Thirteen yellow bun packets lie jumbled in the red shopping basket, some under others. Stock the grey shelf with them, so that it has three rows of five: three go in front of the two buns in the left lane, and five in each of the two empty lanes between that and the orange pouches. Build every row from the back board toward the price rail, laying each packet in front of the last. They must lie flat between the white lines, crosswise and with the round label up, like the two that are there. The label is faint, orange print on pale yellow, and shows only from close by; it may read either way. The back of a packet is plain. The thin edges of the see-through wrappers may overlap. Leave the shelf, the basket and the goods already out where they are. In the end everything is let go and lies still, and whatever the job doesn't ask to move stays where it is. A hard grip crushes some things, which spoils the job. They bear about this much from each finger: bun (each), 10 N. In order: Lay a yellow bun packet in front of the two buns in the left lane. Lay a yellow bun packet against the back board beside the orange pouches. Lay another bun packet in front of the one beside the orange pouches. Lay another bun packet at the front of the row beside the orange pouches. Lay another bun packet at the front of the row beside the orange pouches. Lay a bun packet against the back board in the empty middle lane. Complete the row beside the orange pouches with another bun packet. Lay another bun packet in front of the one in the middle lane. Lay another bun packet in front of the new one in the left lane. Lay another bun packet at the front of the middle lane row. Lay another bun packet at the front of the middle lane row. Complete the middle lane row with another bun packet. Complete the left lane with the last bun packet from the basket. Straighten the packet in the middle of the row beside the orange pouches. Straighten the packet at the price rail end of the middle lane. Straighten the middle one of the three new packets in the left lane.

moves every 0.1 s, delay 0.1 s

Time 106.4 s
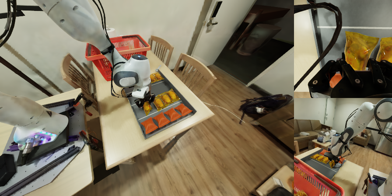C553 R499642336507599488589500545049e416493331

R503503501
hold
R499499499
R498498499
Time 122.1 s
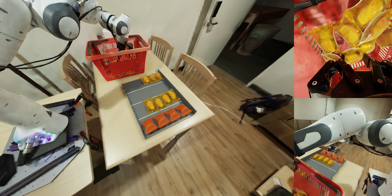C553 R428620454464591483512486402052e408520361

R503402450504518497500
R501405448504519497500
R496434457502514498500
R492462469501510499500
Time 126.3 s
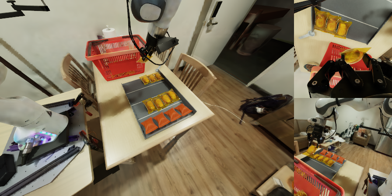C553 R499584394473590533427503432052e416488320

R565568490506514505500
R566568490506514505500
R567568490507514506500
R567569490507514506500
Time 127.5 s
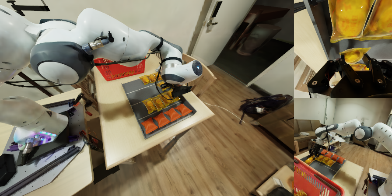C553 R534636385477584549410501456052e444535320

R508508507
R506507505
R503505503
R502503501
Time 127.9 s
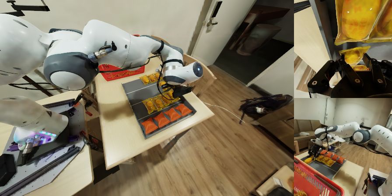C553 R537638386477583550410502456052e444541320

R501502501
R500502500
R501502500
R501502499
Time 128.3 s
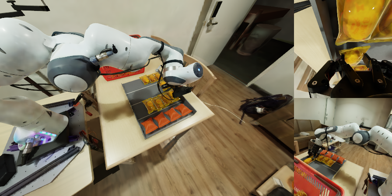C553 R537638387476583551410501457052e444543320

R501501498
R501501498
R500500498
hold
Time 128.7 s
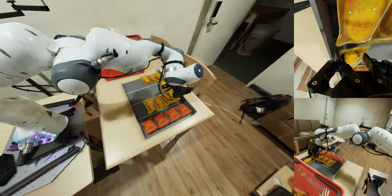C553 R537639387476582551410500457052e445545320

hold
hold
hold
R498499499500500500511
R497499498500500500511
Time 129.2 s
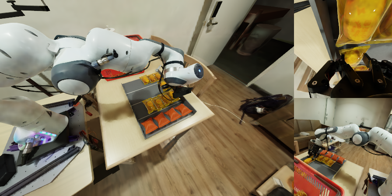C553 R537639387476583551410500457053e445545320

R497498498500500500508
R497498498
R498490496
R498482495
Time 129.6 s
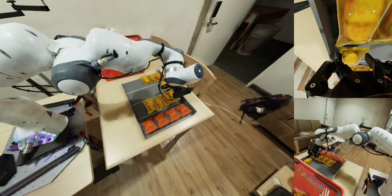C553 R537639386476583551410500457063e445545320

R499465491
R499451488
R480439497497502502524
R462433508495504504524
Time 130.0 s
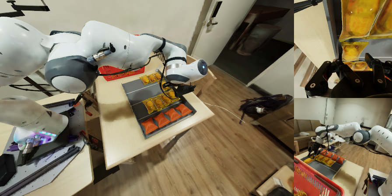C553 R539631385477583552409502458065e444539319

R440435522492506506521
R427440530490508506511
R418445533489510505500
R415449531488511505500
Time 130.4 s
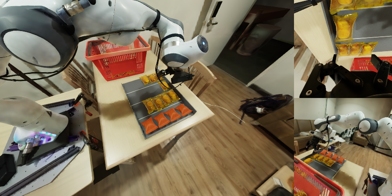C553 R529612394476584549408495462087e438519321

R415451526488512504500
R418451522488512504500
R422451519489513503500
R425451519489513502500
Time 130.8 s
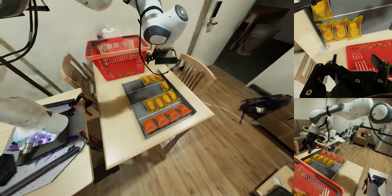C553 R507597408475587542405486471087e424499326

R426453520489513502500
R426455521489513501500
R424462523490514501500
R422467524490514501500
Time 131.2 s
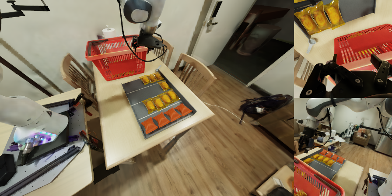C553 R485582419475590536403480483087e410486327

R419477524490514501500
R418484525490514501500
R417492524491514500500
R418498524492514500500
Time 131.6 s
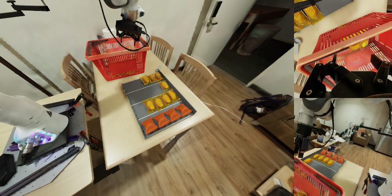C553 R461575430476593529403476497087e397479328

R420508524492514500500
R422514525491515500500
R431530528491515500500
R439542532491516500500
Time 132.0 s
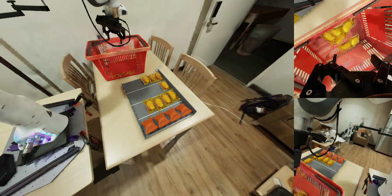C553 R435576441478595522404475511087e389476329

R455559534491515500500
R468572537491515500500
R480580538492514501500
R487582541493514501500
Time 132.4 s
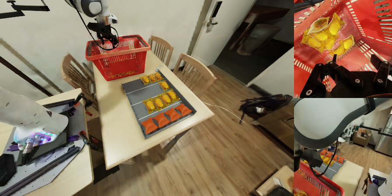C553 R418591450481597515406477526087e388480338

R493573539494512500500
R497564536495511500500
R502541527497508499500
R506522519498505499500
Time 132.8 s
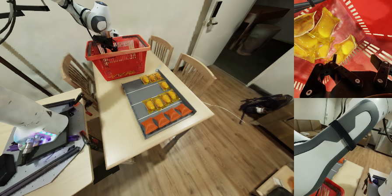C553 R413611458480597511409478536087e392491350

R509507511499503498500
R510500506
R508499503
R506500501
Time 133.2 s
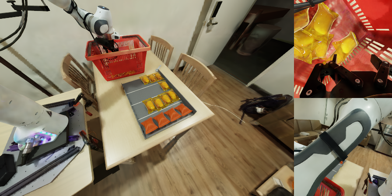C553 R413616462481598511410478539087e393495354

R504502499
R502502499
R500502499
hold
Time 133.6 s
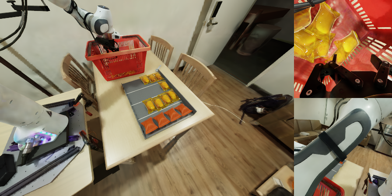C553 R415616462482598510411480540087e392496355

hold
hold
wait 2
R501501500500504501493
R501502499500507502493
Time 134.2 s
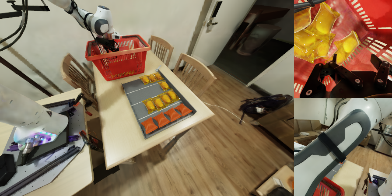C553 R415616462482598510411480540086e392496355

R503505499499514504495
R503507499499520506500
R504509499498528508500
R504511499497533510500
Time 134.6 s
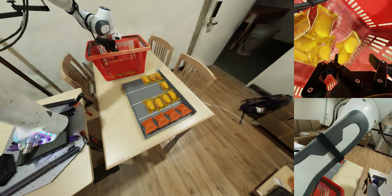C553 R416617462482598510416479550080e393496355

R505512499497537511500
R505513500496539511500
R506513500496540511500
R506513501495540511500
